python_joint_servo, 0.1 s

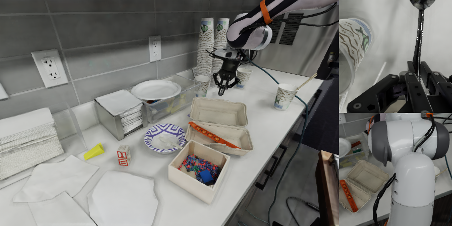R joints -41 26 13 -106 6 132 -136, 573 -289 68, 8 15 -98, -98 -18 -11, 16. Camera 376 502 430, 46 -71 -54, -84 -55 0
arm.servo_j([-0.723, 0.450, 0.223, -1.854, 0.105, 2.308, -2.367])
arm.gripper.move(0.016)

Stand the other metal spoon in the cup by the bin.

arm.servo_j([-0.801, 0.428, 0.271, -1.786, 0.313, 2.194, -2.345])
arm.gripper.move(0.000)
